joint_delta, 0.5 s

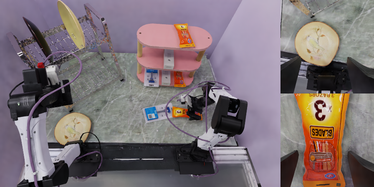R joints -15 94 52 -54 -29 -100, 247 -317 27, 3 50 -87, 99 -11 -3, 82. L joints 9 57 90 -84 -1 0, 174 338 316, 62 11 -78, 17 -99 0, 77. Camera -172 13 941, 52 -2 -85, -1 -100 2

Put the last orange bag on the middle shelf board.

R501502494509501498499 L500500500500500500501
